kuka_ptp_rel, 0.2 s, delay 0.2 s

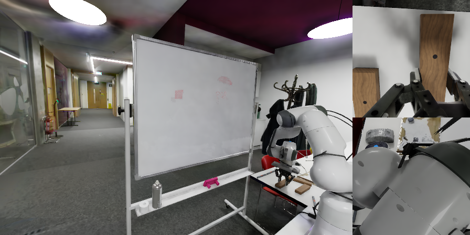R joints -23 37 -26 -120 33 148 16, 429 362 26, -3 0 -100, -2 100 0, 39. Camera -859 -121 665, 49 86 -13, 87 -49 4

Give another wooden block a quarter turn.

PTP_REL {A1 -0.24, A2 -0.12, A3 0.25, A4 -0.10, A5 -0.18, A6 0.27, A7 0.15}
GRIP(0.0)
